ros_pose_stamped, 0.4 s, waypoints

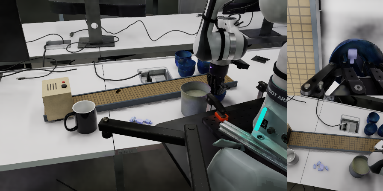R 437 -116 22, 0 1 -100, -100 6 0, 25. Camera -384 528 667, 79 -30 -54, -36 -93 0
pose: {position: {x: 0.4372, y: -0.1162, z: 0.0221}, orientation: {x: -0.685, y: 0.728, z: 0.003, w: 0.001}}
gripper: {position: 0.0250}

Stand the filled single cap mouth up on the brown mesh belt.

pose: {position: {x: 0.4150, y: -0.1182, z: 0.0971}, orientation: {x: -0.685, y: 0.728, z: -0.020, w: 0.021}}
gripper: {position: 0.0254}
